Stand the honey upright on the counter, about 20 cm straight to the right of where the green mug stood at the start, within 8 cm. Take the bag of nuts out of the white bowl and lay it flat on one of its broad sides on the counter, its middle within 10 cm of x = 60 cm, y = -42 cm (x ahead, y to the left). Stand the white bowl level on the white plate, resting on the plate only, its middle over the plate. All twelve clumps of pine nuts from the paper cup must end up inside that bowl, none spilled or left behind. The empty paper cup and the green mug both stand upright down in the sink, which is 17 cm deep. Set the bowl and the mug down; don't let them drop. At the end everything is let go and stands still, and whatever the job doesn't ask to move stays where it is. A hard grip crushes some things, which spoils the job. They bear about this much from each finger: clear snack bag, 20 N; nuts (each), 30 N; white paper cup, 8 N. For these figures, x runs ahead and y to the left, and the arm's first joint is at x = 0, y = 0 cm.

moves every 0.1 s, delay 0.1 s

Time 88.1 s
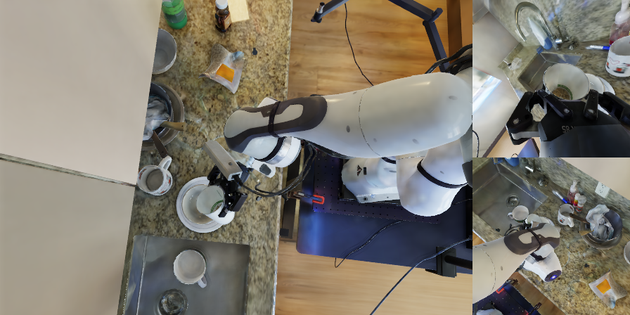C581 R483711246450547427450553568081e590590276

R482509486498503497500
R482509486498503497500
R483508486498502497500
R485508488498502497500
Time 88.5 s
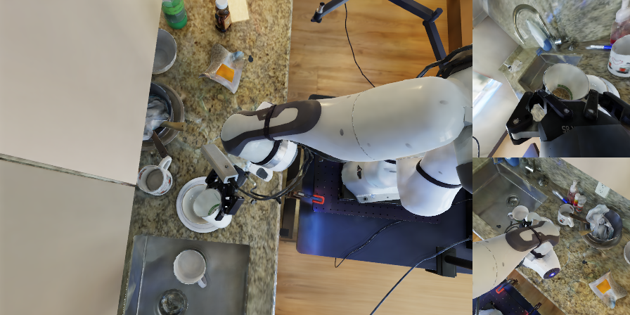C581 R480711244449546427452555568081e588590276

R487508491499502497500
R488508492
R489507493
R489507493
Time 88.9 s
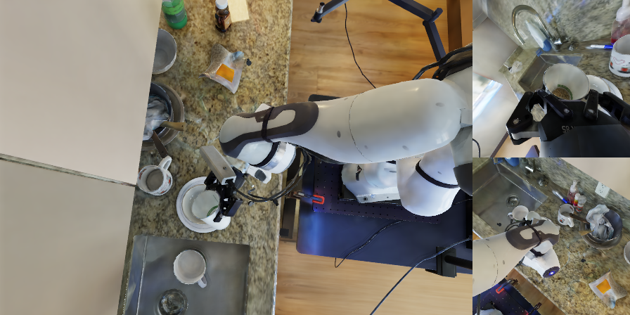C581 R480711243449546427454556568081e587591276

R489507493
R491507493
R493506495
R496503498
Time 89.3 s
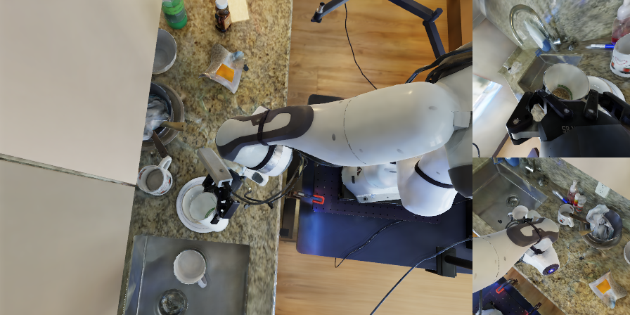C581 R478713242449546428455557569081e585591275

hold
R500499502
R501498501
R502498501
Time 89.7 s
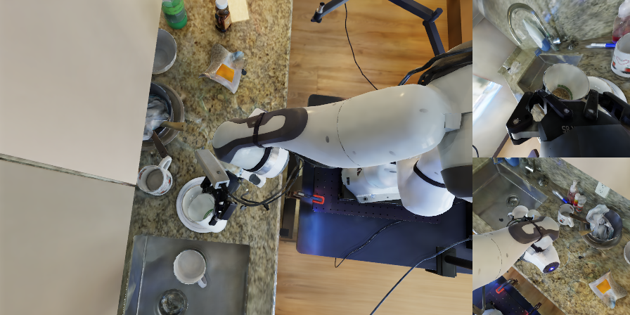C581 R476714241449547428455558569081e583592275

R502498501
R502498501
R502498501
R502498501
R502498501
R502498501
R502499501496500497500
R503500500492501494500
R504501499486502489500
R505503497482502486500
R505507497480501484500
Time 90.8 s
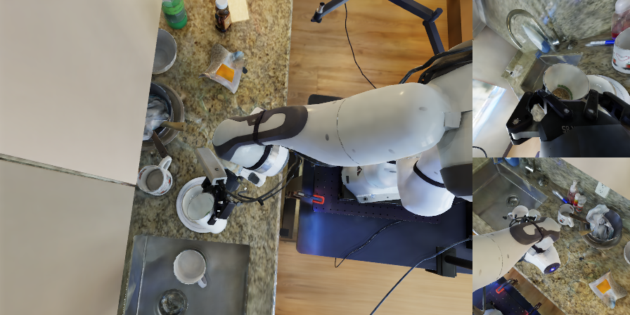C581 R476713241449544426462565566081e583592276

R505510497480500483500
R504511497480499482500
R502510497480499482500
R500510497480499481500
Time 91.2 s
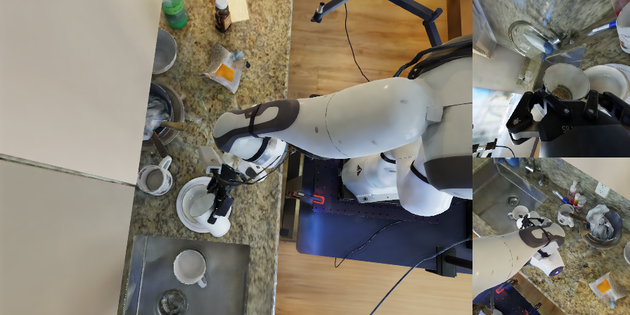C581 R478714241452537420476582553081e579594278

R500509497480499481500
R500508498480498481500
R500507498480498481500
R500505499480497481500
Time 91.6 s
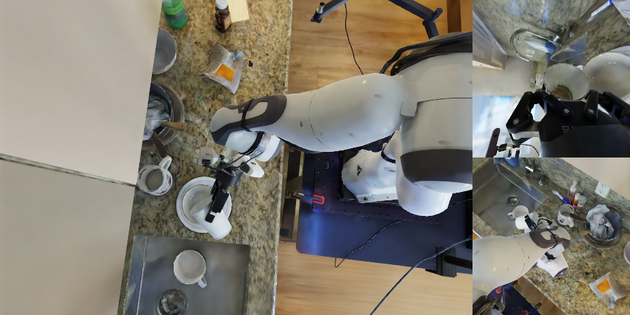C581 R478715240456529415493593536081e573597280

R500504499480497481500
R501502499480497482500
R501502500480496482500
R502502500481496484500
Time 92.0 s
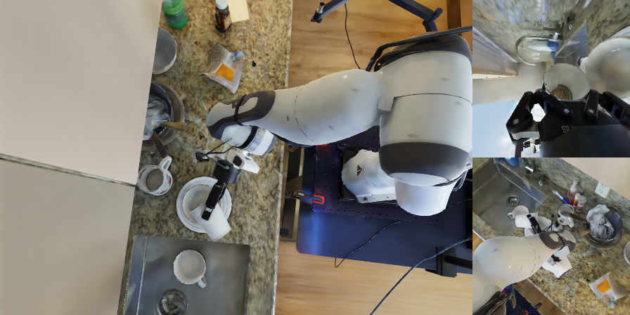C581 R478714240459520411511598517081e568600282

R502502500483496486500
R502502500484496488500
R502502500486496490500
R502502500486495491500
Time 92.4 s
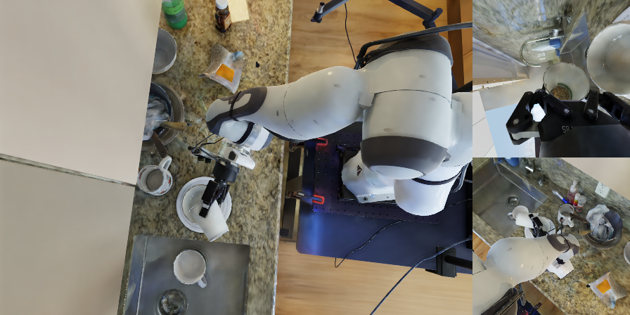C581 R478714240461511409524597501081e564603285

R502501500486495492500
R502501500486495492500
R503502500487496492500
R503502500487496493500
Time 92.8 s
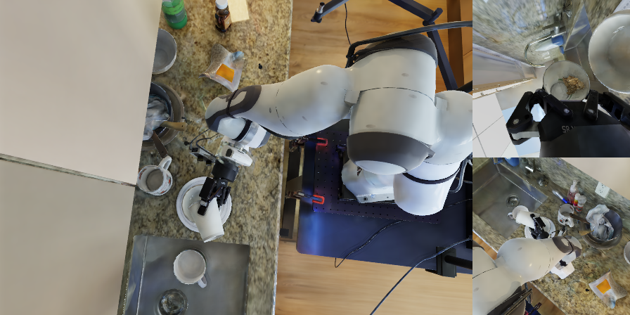C581 R478713240462502408532594489081e560606287

R503501500487496493500
R502501500490496495500
R502502500493496497500
R502502499495497499500
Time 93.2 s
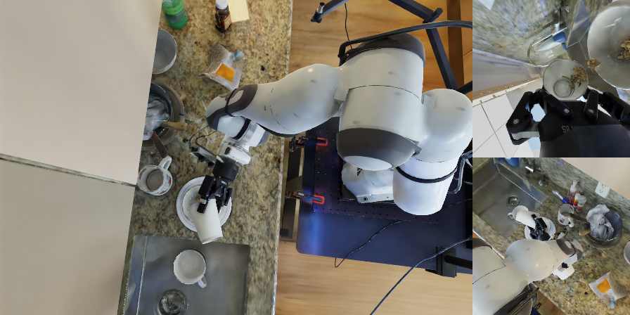C581 R478713240462496408538590481081e558609289

R502501499496497500500
R502501499497497500500
R502501499497497500500
R502502500497497500500
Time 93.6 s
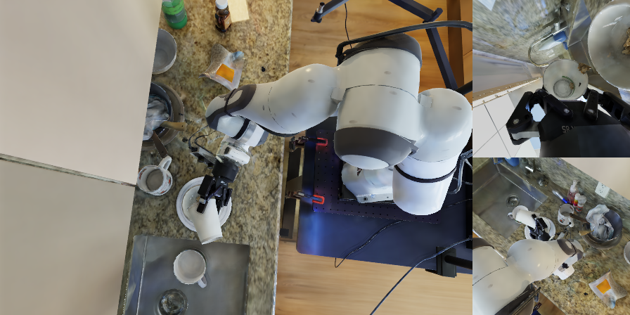C581 R478713240462495408539590479081e557610289

R502503500498497500500
R502503500
hold
hold
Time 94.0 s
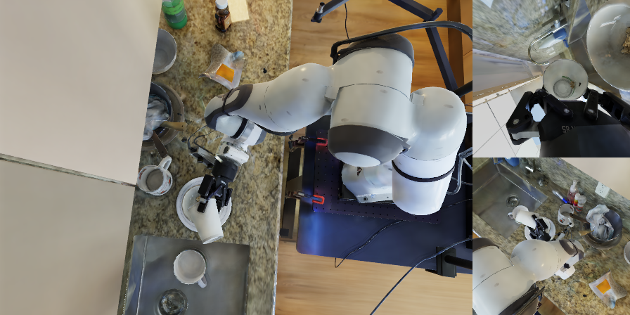C581 R478713240465492407540589478081e555611290

hold
R501498499
hold
hold
